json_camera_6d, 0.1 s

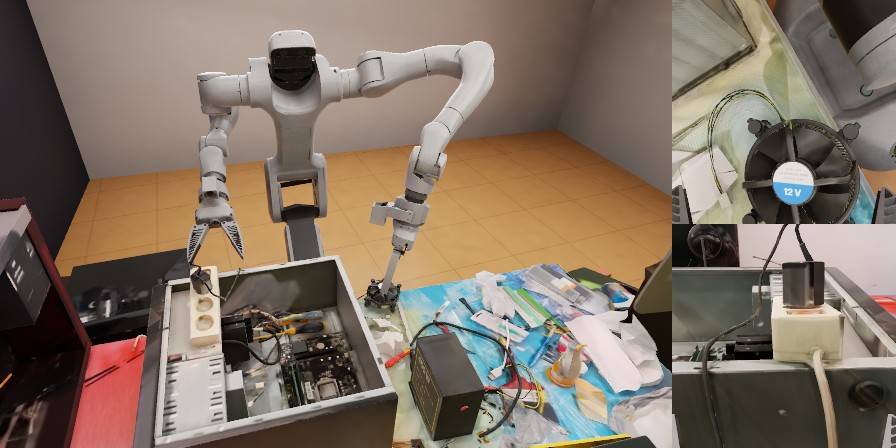R -306 86 1135, 18 81 -56, -98 11 -16, 119. L 141 151 1210, -23 90 38, 25 -32 91, 113. Base. Camera 896, 0 -83 -56
{"right": {"position": [-0.306, 0.086, 1.135], "rotation": [0.071, -0.581, -0.811, -0.980, 0.109, -0.164], "gripper": 0.119}, "left": {"position": [0.141, 0.151, 1.210], "rotation": [-0.942, -0.303, 0.146, 0.246, -0.321, 0.915], "gripper": 0.113}, "base": [0.000, 0.000, 0.000]}

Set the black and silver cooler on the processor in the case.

{"right": {"position": [-0.306, 0.086, 1.135], "rotation": [0.071, -0.581, -0.811, -0.980, 0.109, -0.164], "gripper": 0.119}, "left": {"position": [0.137, 0.169, 1.222], "rotation": [-0.941, -0.305, 0.146, 0.247, -0.325, 0.913], "gripper": 0.115}, "base": [0.000, 0.000, 0.000]}
